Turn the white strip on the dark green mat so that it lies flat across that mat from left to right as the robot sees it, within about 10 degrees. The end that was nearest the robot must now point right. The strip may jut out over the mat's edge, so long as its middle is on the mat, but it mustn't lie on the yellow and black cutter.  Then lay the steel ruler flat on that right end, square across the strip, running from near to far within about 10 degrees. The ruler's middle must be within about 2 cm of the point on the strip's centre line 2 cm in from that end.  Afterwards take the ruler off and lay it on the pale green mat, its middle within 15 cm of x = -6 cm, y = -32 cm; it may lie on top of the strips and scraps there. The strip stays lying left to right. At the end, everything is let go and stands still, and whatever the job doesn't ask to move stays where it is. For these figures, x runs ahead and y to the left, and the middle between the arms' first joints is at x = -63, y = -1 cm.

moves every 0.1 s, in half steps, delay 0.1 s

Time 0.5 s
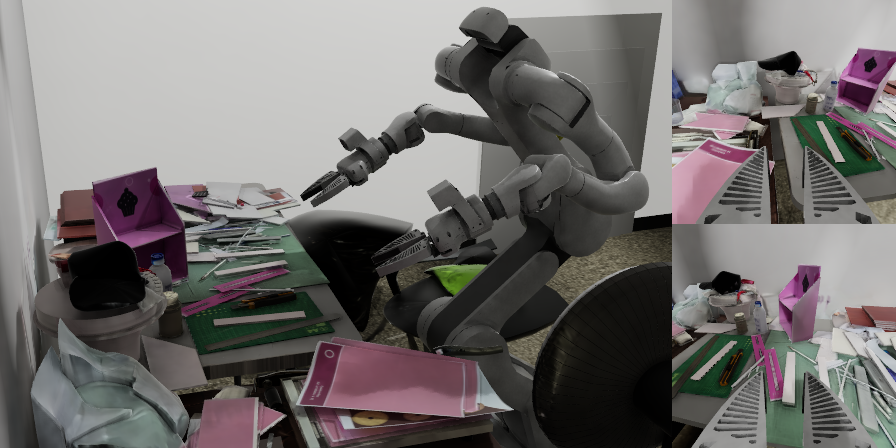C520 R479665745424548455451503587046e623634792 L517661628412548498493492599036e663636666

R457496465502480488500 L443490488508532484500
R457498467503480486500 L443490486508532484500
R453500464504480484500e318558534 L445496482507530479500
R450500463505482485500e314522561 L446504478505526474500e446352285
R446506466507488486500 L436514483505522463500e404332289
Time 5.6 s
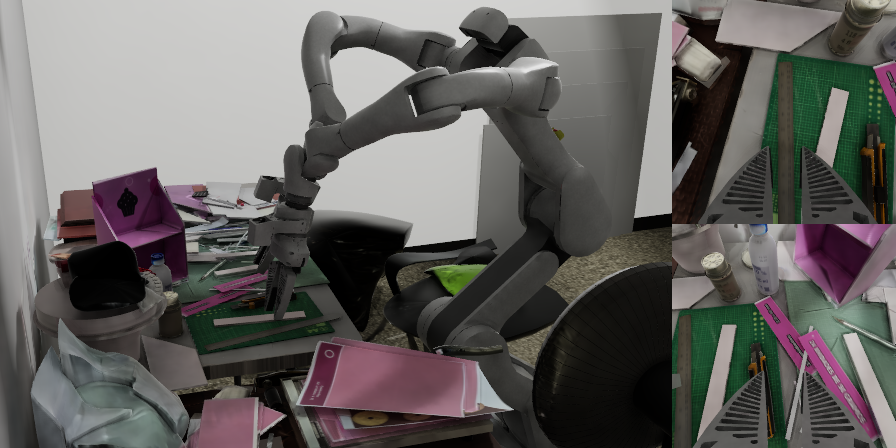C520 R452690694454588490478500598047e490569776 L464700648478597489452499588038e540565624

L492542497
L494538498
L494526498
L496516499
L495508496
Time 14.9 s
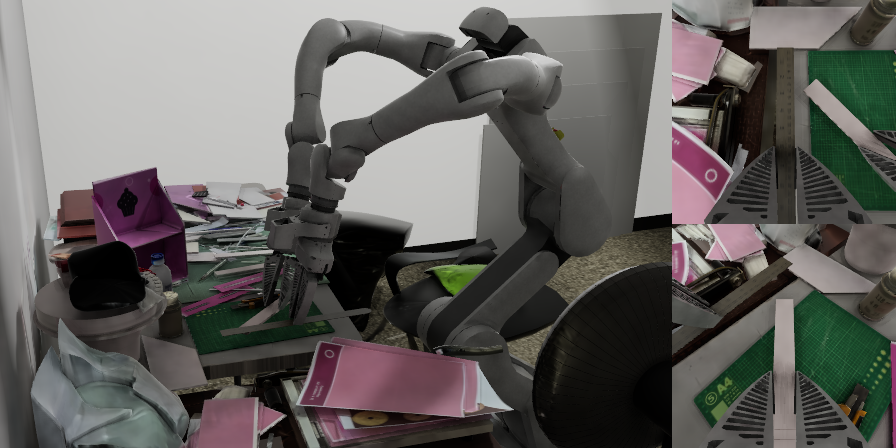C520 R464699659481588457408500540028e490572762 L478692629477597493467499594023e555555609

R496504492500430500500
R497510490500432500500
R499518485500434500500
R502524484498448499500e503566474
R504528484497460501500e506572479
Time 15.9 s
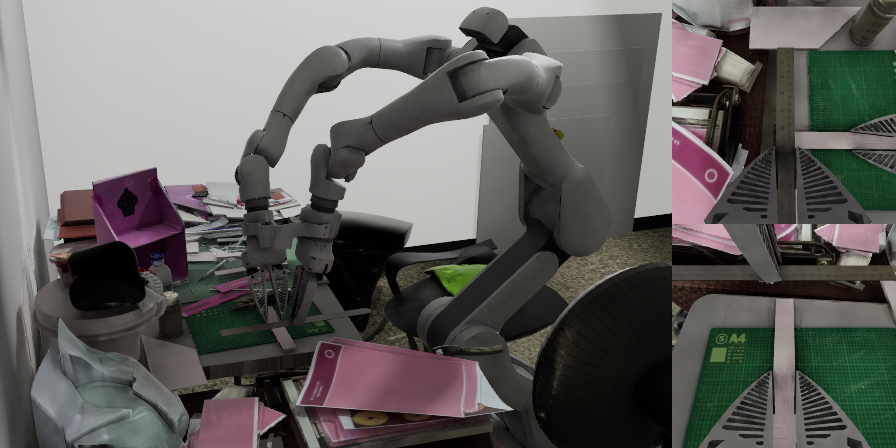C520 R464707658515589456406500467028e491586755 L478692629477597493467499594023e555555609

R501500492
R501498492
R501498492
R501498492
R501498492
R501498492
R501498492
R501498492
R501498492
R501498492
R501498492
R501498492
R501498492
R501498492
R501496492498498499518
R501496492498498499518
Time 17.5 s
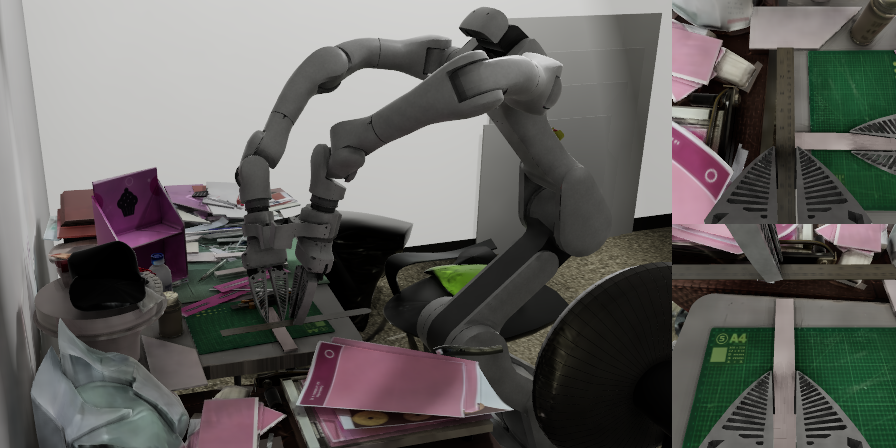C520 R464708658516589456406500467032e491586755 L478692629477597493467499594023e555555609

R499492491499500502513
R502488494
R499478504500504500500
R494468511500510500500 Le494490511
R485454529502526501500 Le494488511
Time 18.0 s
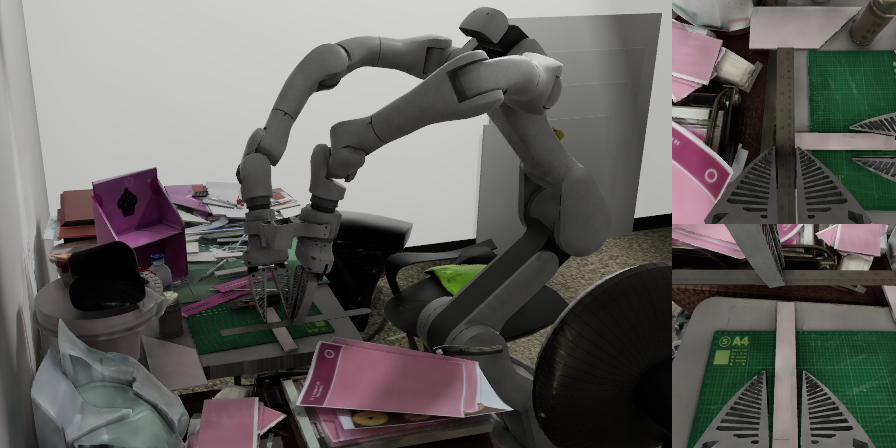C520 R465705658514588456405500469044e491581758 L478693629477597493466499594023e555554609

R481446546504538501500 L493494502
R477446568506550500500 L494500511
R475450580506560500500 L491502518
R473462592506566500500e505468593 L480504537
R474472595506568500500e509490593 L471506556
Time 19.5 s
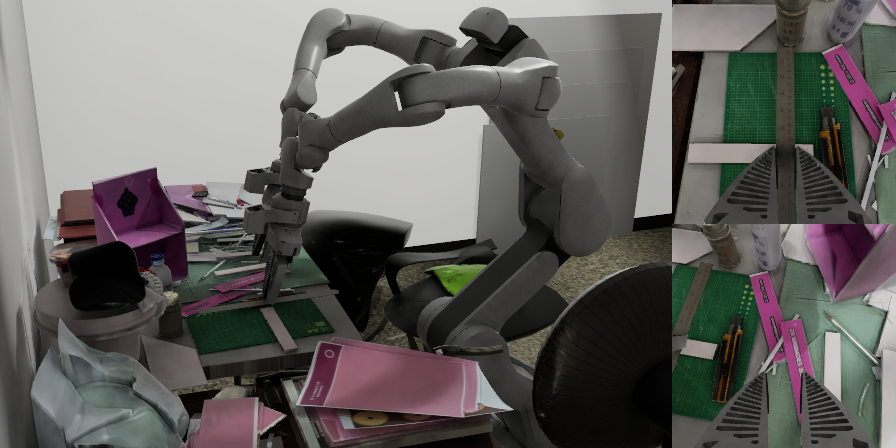C520 R451691711470594485453499588044e496570797 L460698665477597493467499594023e535564633

R499498497
R498498495
R498498495
R498498495
R497498497 L498502495
L499500497
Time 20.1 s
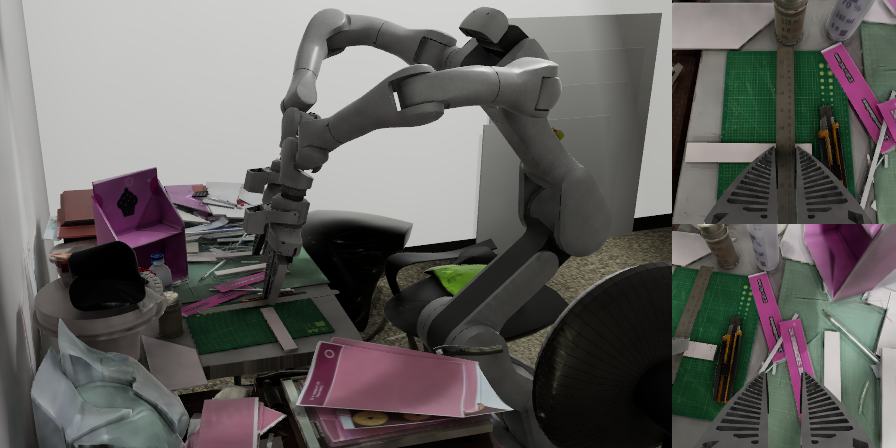C520 R451690711470594484453500588044e496570797 L460698665477597493467499594023e535564633

hold
hold
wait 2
L501508503
L501516503
L502528501
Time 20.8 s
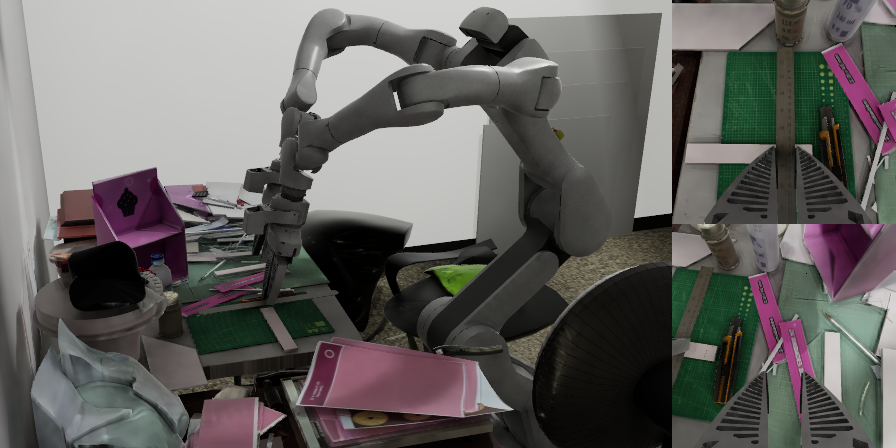C520 R451690711470594484453500588044e496570797 L460699665477597493467499594023e535565634

L501534498
L501532498
L500528500
L498520499
L499512497
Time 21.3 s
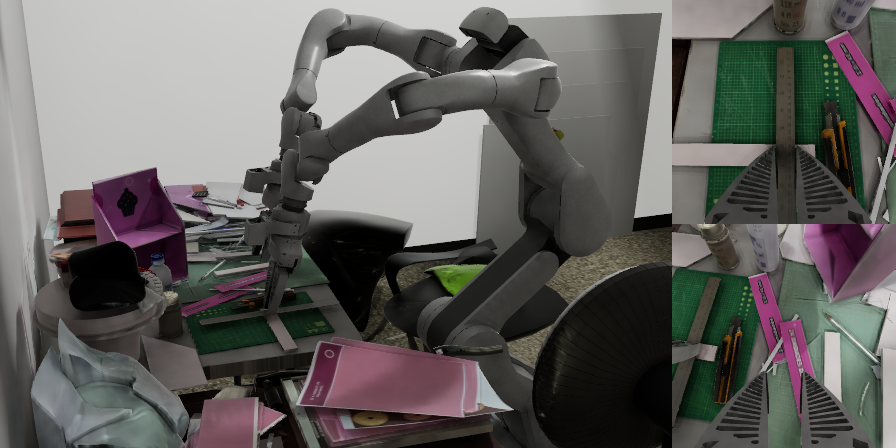C520 R451690711470594484453500589044e496570797 L460706666477597493467499594023e534568635

L499506497
L499504497
L499504497
L497502497
L497502497
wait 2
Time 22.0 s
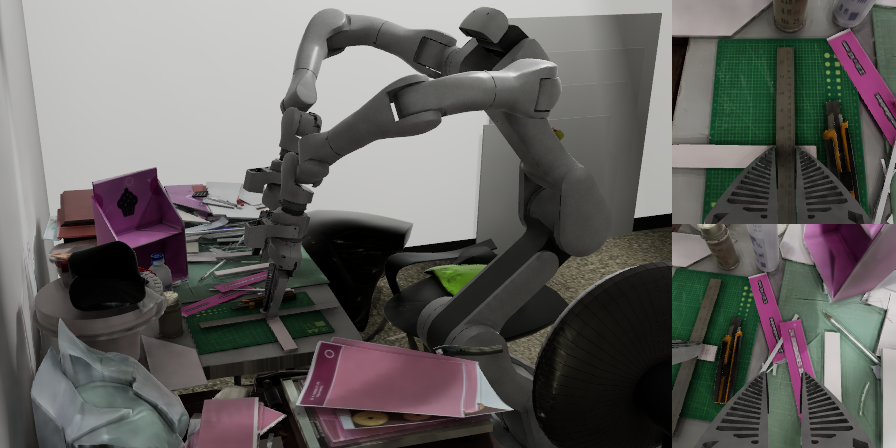C520 R451690711470594484453500589044e496570797 L460706665477597493467499594023e533569635

hold
L500500500500502500516
L500500500500502500516
L503494499500500500512
L501490498
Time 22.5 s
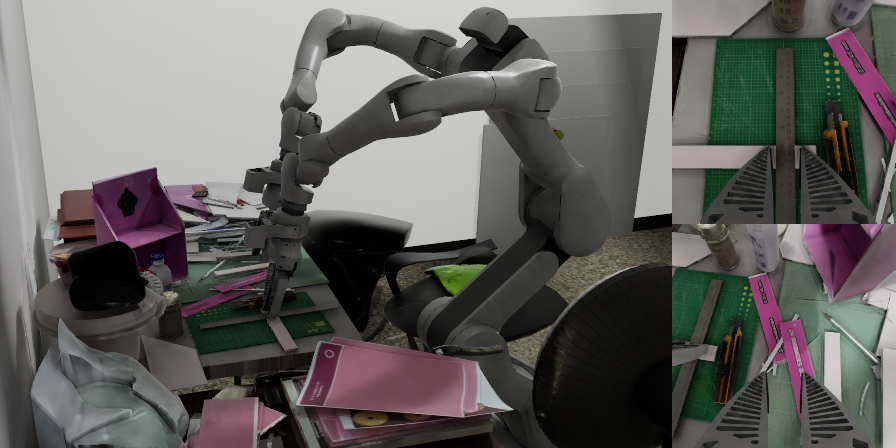C520 R451690711470594484453500589044e496570797 L460707666477597493467499594037e534569635

L503476491
Re498488493 L509466482
R504502489e493490483 L520454463500502500500
R509502480502502501500 L528446446
R521504452502506501500 L539446421499504504500
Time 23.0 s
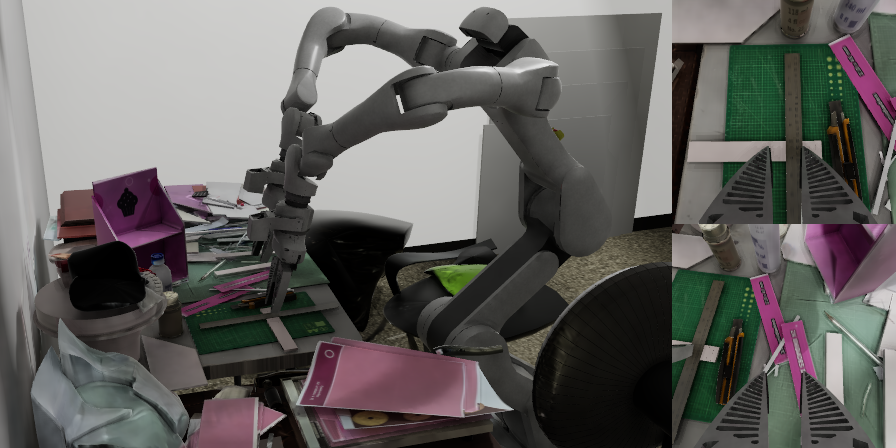C520 R451690709469594484454500589044e495570793 L464699660477597493468499595038e539562627

R533510433501506498500 L547448404498504506500
R545516412501506498500 L556454393501504504500
R548518402503510499500 L556458386501506504500
R550522397503510499500 L553464394501504504500
R552528398502508501500 L548466409501504504500e590486434
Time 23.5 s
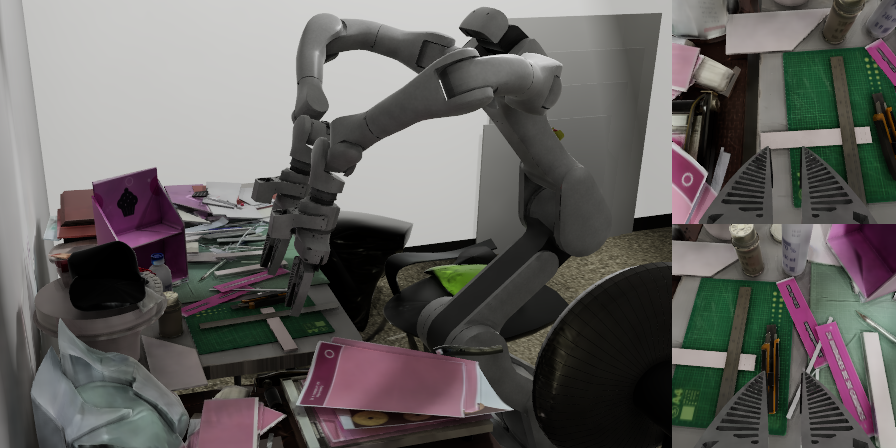C520 R459691689468594486461500592044e491573778 L476691636474596493473500596038e553554611

R547530411502506501500 L533474438
R544530420503506499500 L526484458
R530524445 L511492483
R523518466501502498500 L504496495
R513512488
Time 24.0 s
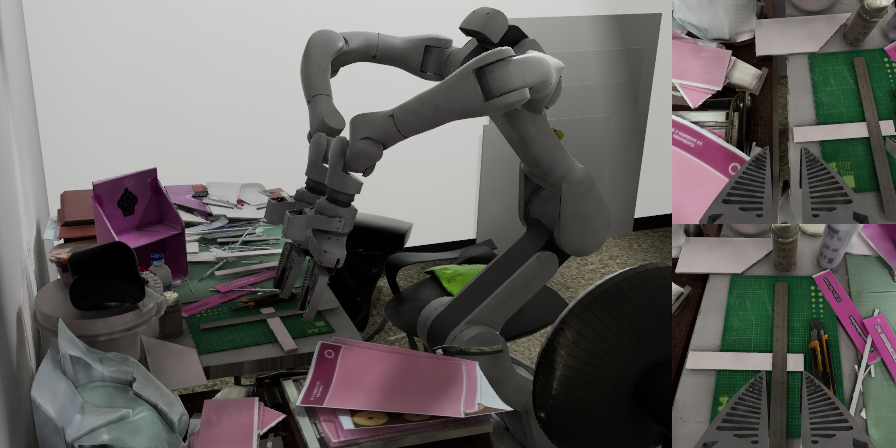C520 R467696669468594488466500594044e490580758 L483686624472596493474499597038e566552603

R507506498e503492486
R503504503e502490490
hold
R501502504
R501504504
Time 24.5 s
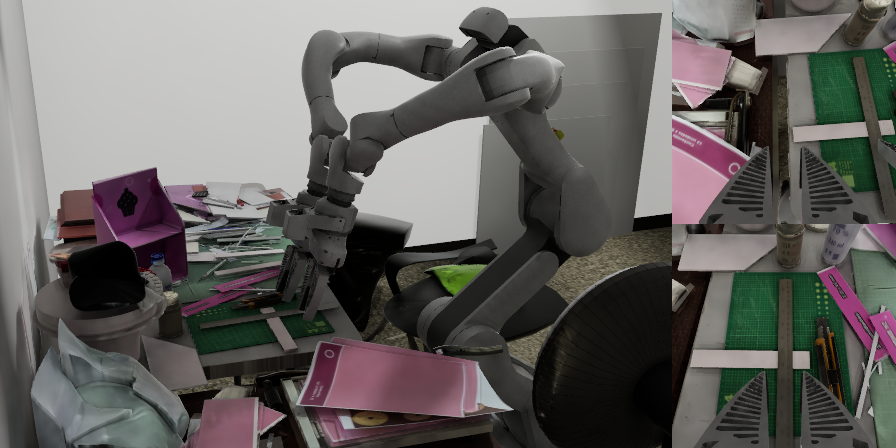C520 R468696668468594488466500594044e491580756 L483686624472596493475499597038e566552603

R501502504
hold
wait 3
R501516498
R501532498500502500500
R500542500
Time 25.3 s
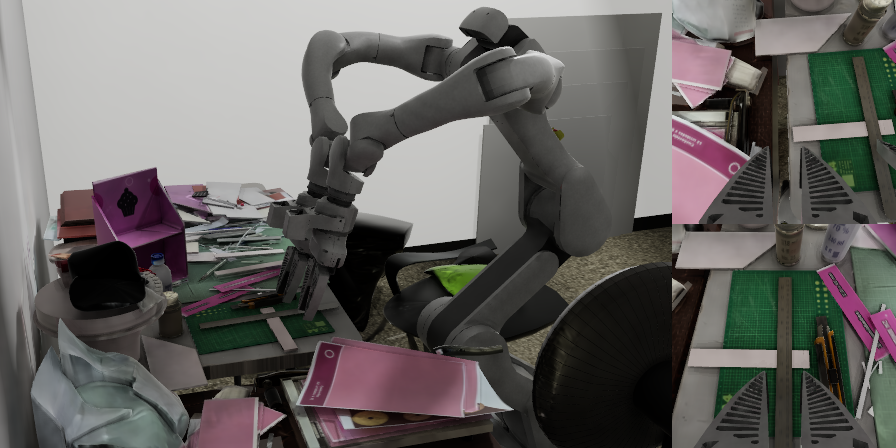C520 R468699668468594489467500594044e491581756 L483686624472596493475499597038e566552603

R500542500
R500540500
R500538500
R500524500502500501493
R498510499502500501493
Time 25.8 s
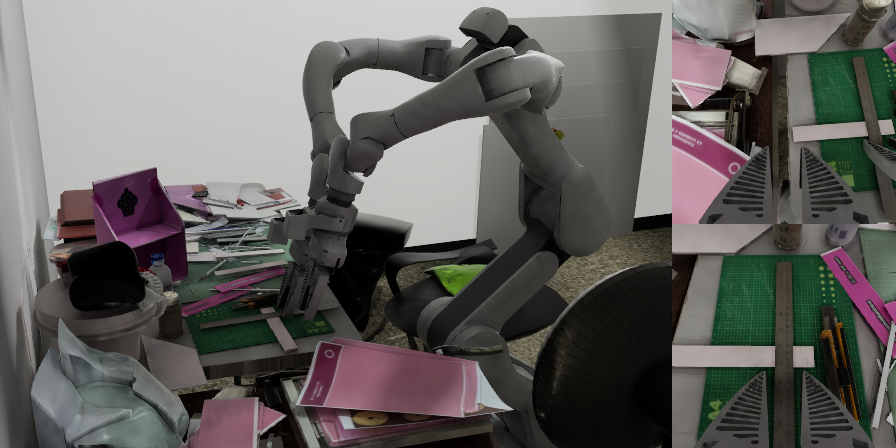C520 R468707668468594489467500594042e492586754 L483686624472596493475499597038e566552603

R498502499500500500486
R499502502500500500486
R499502502500500500486
R502502501500500500490
R502502501500500500493
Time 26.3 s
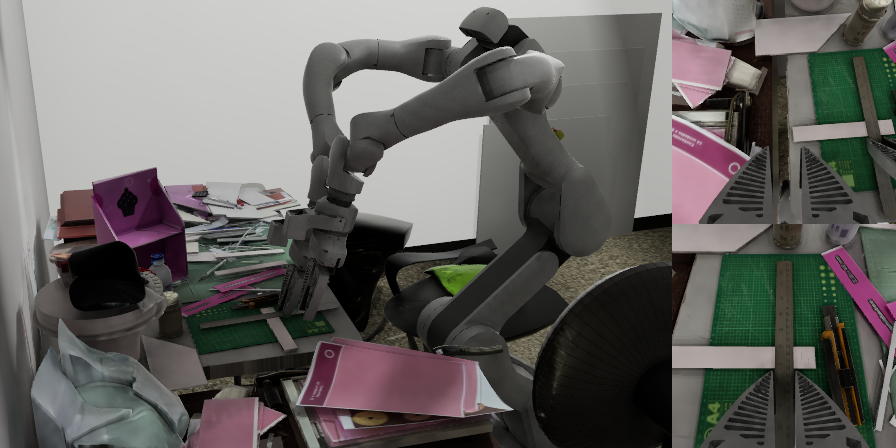C520 R468708668468594489467500595024e492587753 L483686624472596493475499597038e566552603

R502502501500500500493
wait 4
R502496501
R502492501
R501480504
R499466508
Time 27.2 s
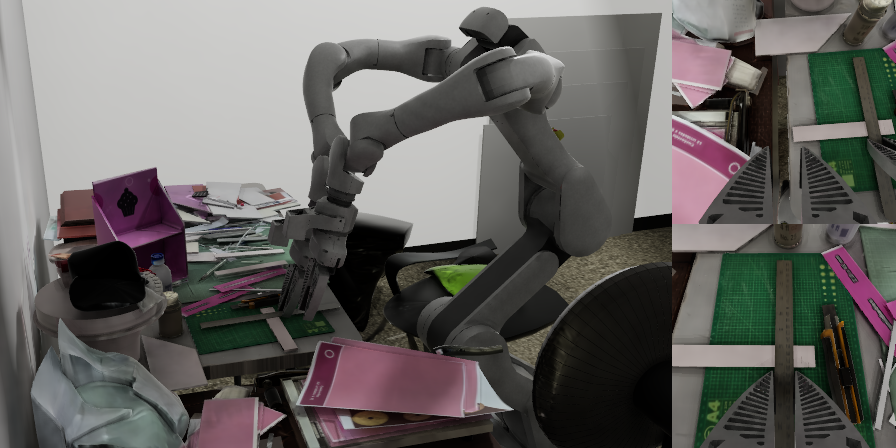C520 R469707669468594489467500594024e491585755 L483686624472596493475499597038e566552603

R500454523
R499448538
R495450566
R491458590
R488468610
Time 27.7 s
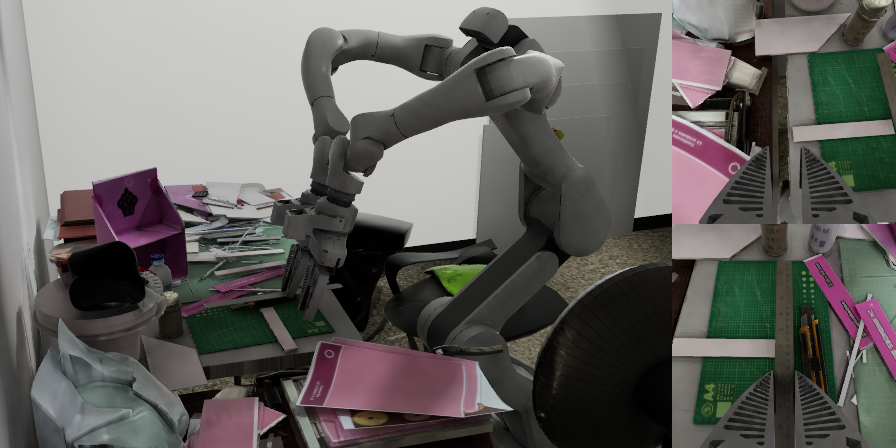C520 R470698682469594490467499594024e490577767 L483686624472596493475499597038e566552603

R486474616
R481482618
R475484616e529456608
R471490617e537460605
R460488611
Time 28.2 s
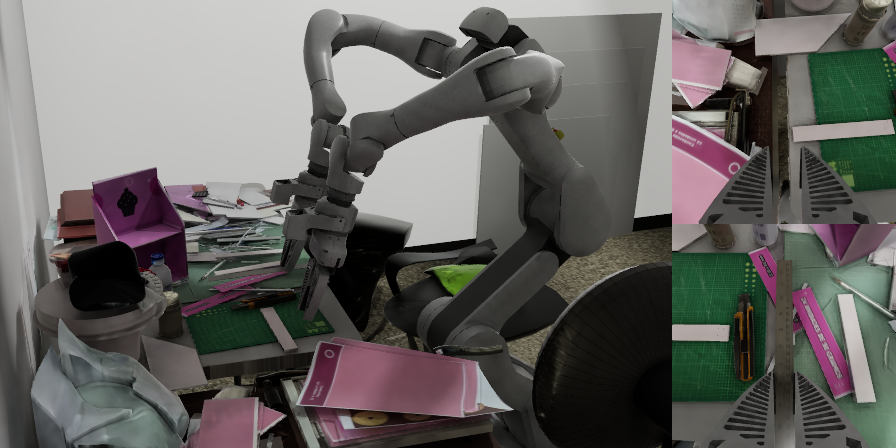C520 R466696713468594490467499594024e495569793 L483686624472596493475499597038e566552603

R456494612497498501490
R453498613
R454504603
R455508594
R465520573e547546559
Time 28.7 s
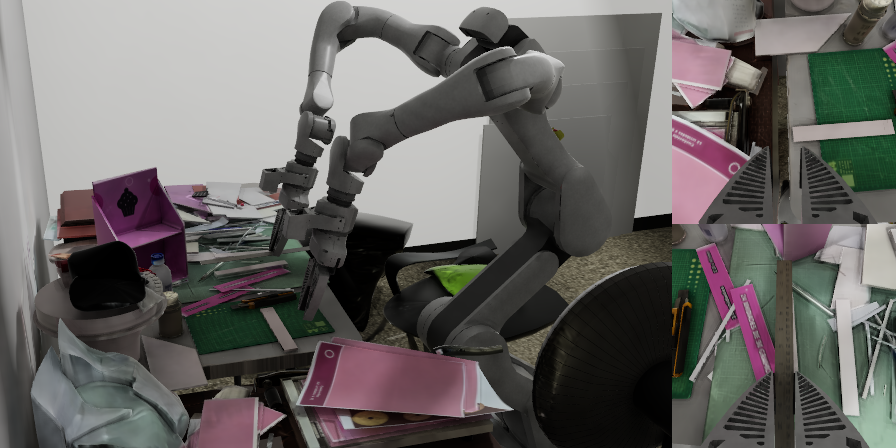C520 R457698738468594489466499594024e505566812 L483686624472596493475499597038e566552603

R471528556e538558548
R493542544
R499538525
R498526510
R496518505e504526506
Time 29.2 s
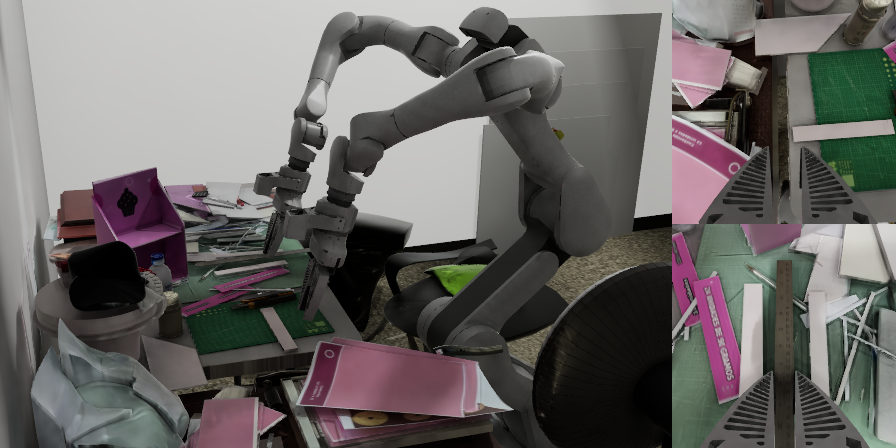C520 R453705749468594489466500594024e511574820 L483686624472596493475499597038e566552603

R496508501e506524506
R504508506
R501504504
hold
hold
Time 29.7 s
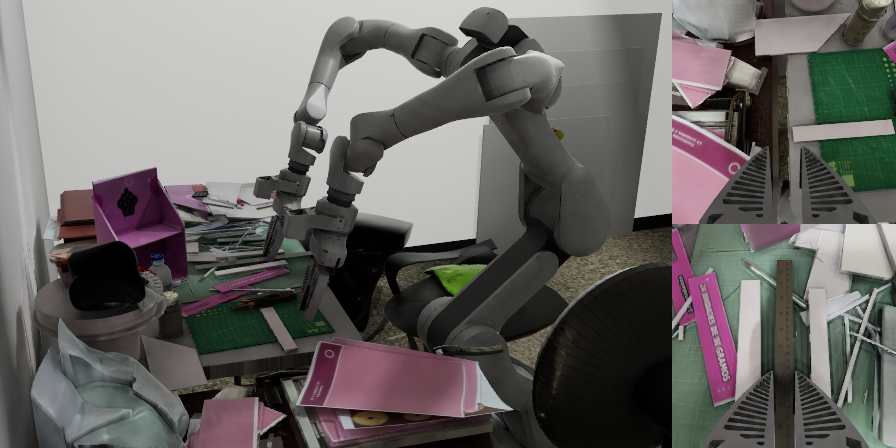C520 R453707748468594488466500594024e512577821 L483686624472596493475499597038e566552603

hold
hold
R500498500500500500515
R500498500500500500515
R498496499500500500512
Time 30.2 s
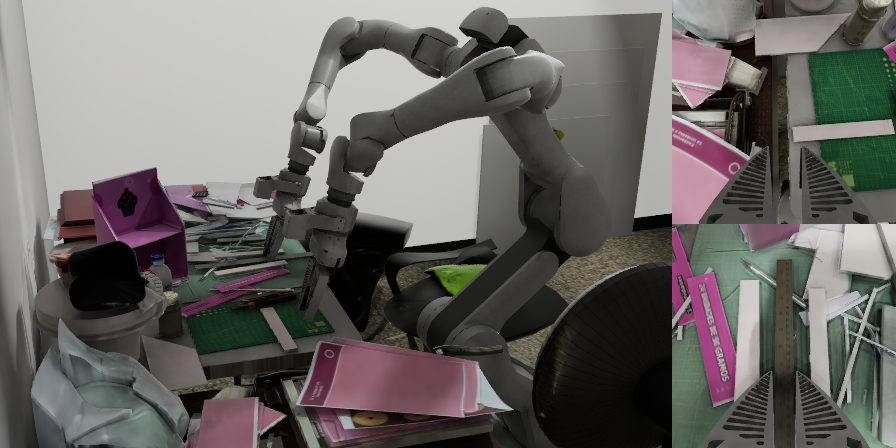C520 R453707749468594489466500594036e512577821 L483686624472596493475499597038e566552603

R498492499
R500480500
R503472499
R511456500
R518444504
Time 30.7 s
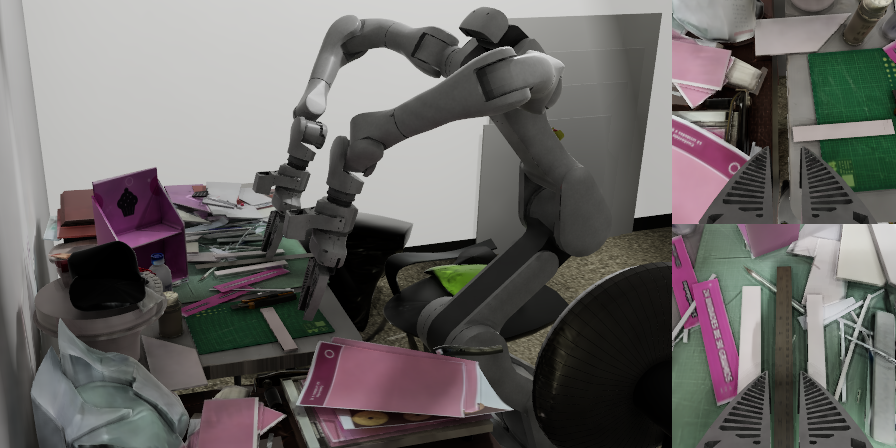C520 R453701749468594489466499594038e515576823 L483686624472596493475499597038e566552603

R518434504e539500529
R518432502
R515448499
R511466498
R509484499
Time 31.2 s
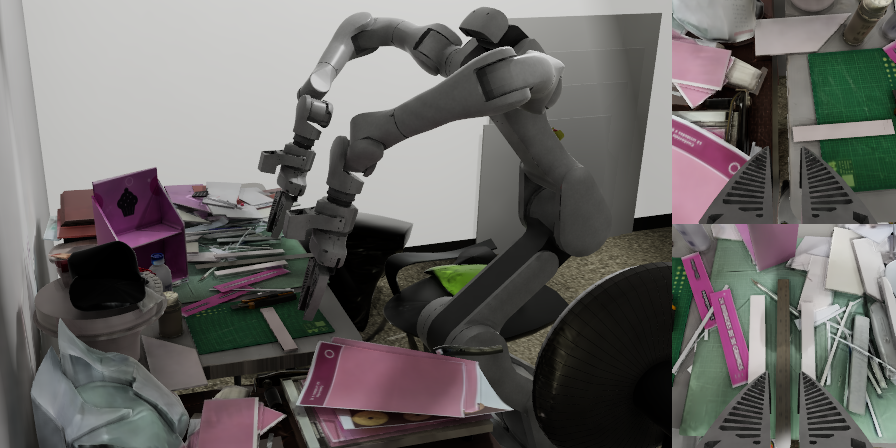C520 R456689750467594489466499594038e521576827 L483686624472596493475499597038e566552603

R507496498
R506502500
R506502500
R506502500
R504502499
R504502499e496492499
hold
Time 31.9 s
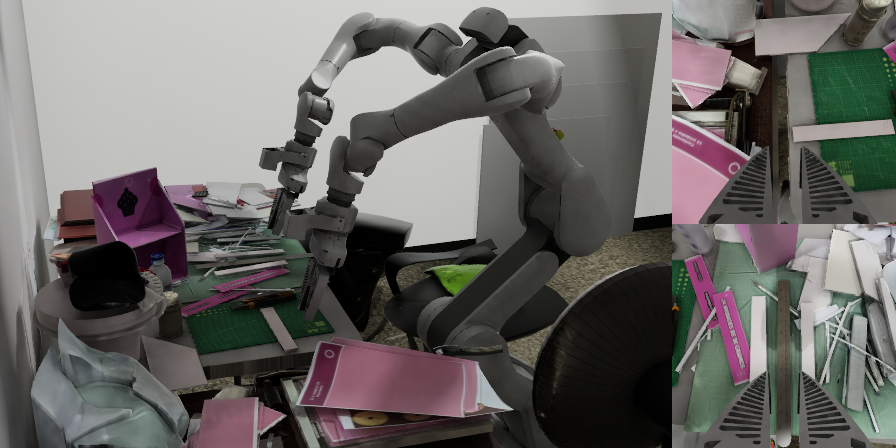C520 R457688751468594489466500594038e522576828 L483686624472596493475499597038e566552603

R496494494
R498498495
R497498497
hold
hold
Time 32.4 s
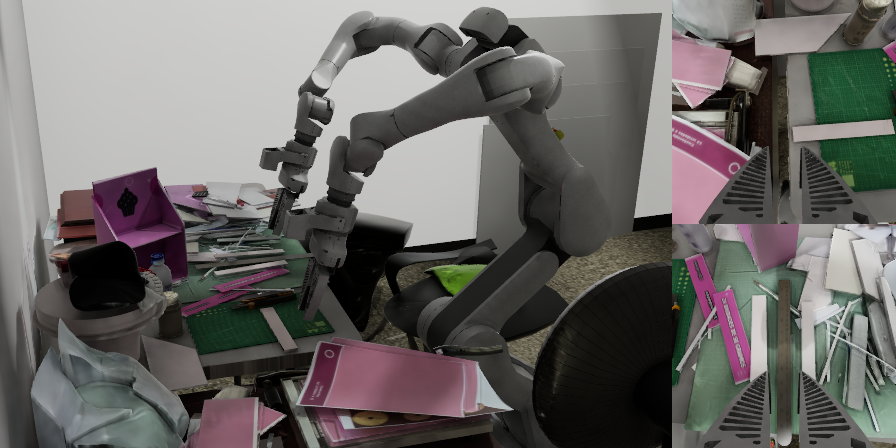C520 R457688750468594488466500594038e522575828 L483686624472596493475499597038e566552603

hold
hold
hold
hold
hold
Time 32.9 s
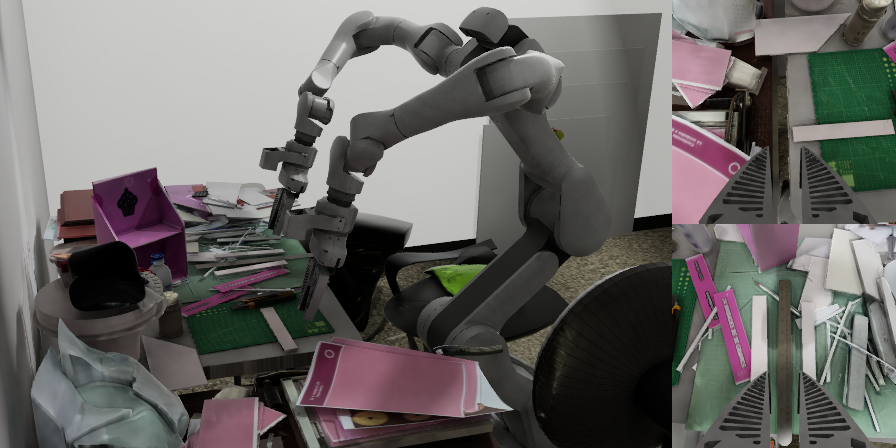C520 R457688750468594488466500594038e522575828 L483686624472596493475499597038e566552603

hold
hold
hold
hold
hold
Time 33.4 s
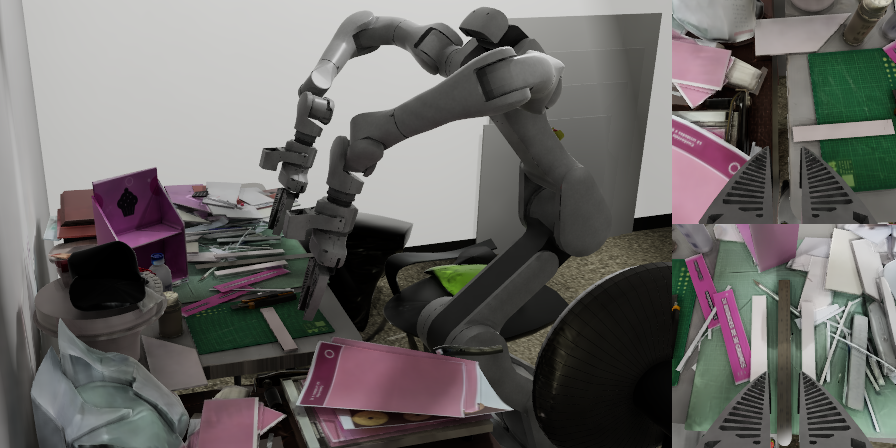C520 R457688750468594489466500594038e522575828 L483686624472596493475499597038e566552603

hold
hold
hold
hold
hold
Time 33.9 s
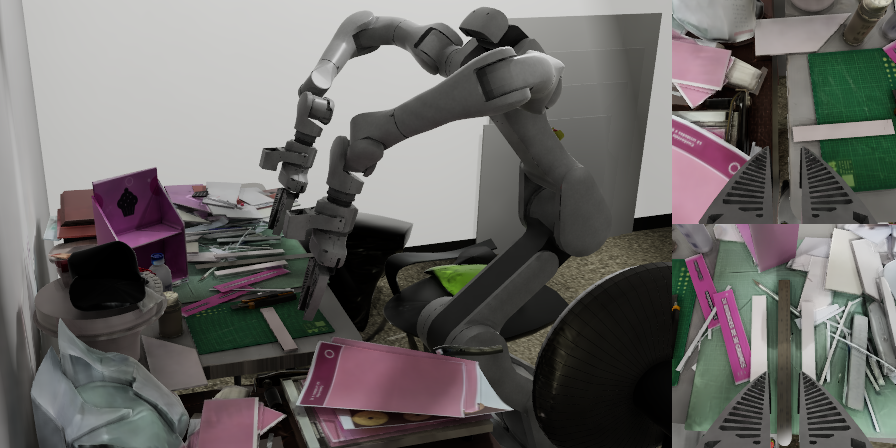C520 R457688750468594489466500594038e522575828 L483686624472596493475499597038e566552603

done
